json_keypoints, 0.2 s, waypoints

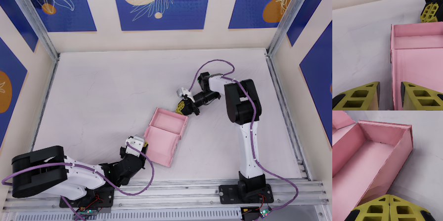R 367 -60 24, -27 85 -45, 95 17 -26, 0. L 203 102 71, 89 -29 -34, -34 -94 -8, 25. Camera -178 -5 964, 51 0 -86, -2 -100 -1
{"right": {"points": [398.9, -162.4, 77.4, 357.1, -61.7, 26.3, 376.1, -58.4, 21.2]}, "left": {"points": [95.9, 137.0, 112.4, 195.5, 81.1, 69.3, 210.7, 123.2, 73.1]}}

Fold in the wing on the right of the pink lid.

{"right": {"points": [399.7, -163.4, 76.5, 357.5, -62.5, 26.3, 376.5, -59.2, 20.9]}, "left": {"points": [115.5, 128.1, 105.0, 214.6, 70.9, 62.1, 230.3, 114.0, 65.6]}}
